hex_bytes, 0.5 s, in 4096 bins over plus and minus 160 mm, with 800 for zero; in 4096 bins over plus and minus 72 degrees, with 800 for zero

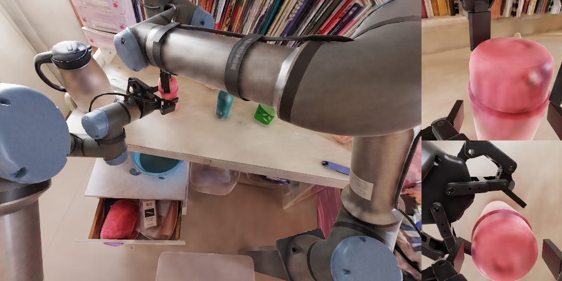R -105 519 534, -2 100 1, -6 -1 100, 82. L -106 571 535, 56 33 76, 81 0 -59, 88. Camera 655, 9 86 50, 99 -10 0

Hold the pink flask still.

80C7FD5658008008000ED7F480052380080080000D
